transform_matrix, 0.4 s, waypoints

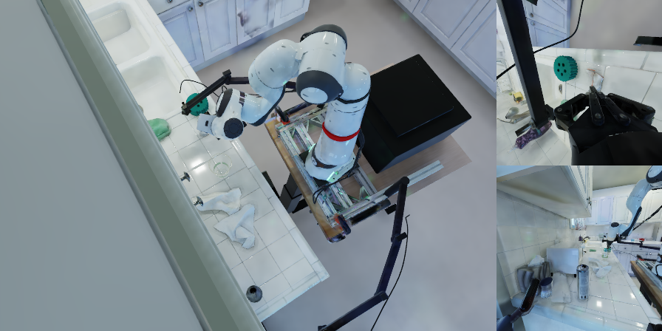R 360 -359 87, 9 -59 -81, -14 79 -59, 1. Camera 523 327 1351, -17 -33 -93, -89 46 0
matrix: -0.986 -0.141 0.085 0.360 -0.164 0.793 -0.586 -0.359 0.015 -0.592 -0.806 0.087; gripper: 0.001

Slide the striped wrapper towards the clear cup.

matrix: -0.989 -0.125 0.084 0.369 -0.150 0.800 -0.580 -0.379 0.006 -0.586 -0.810 0.069; gripper: 0.000
